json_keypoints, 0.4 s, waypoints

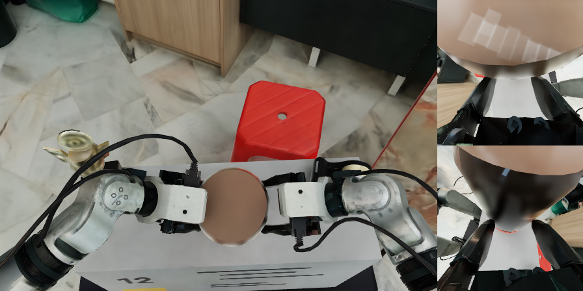R 327 -64 490, 8 77 -63, 94 16 31, 57. L 322 47 488, 23 -62 -75, -93 9 -36, 57. Camera 99 -8 1071, 50 5 -86, 7 -100 -1
{"right": {"points": [317.5, -156.8, 565.5, 291.4, -69.9, 478.0, 363.3, -58.0, 502.1]}, "left": {"points": [293.6, 121.8, 578.2, 286.1, 50.9, 474.3, 357.4, 44.0, 502.4]}}

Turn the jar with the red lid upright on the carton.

{"right": {"points": [279.5, -138.0, 569.9, 274.1, -41.1, 489.8, 330.8, -27.4, 538.7]}, "left": {"points": [244.7, 120.2, 580.0, 267.0, 36.8, 488.4, 321.9, 29.0, 540.5]}}
